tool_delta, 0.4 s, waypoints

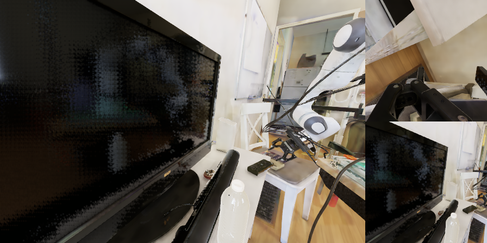R 593 406 793, -61 73 31, -28 -56 78, 72. Camera 403, 1 24 97, 100 -3 0

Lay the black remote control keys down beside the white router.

R581483487529534513499
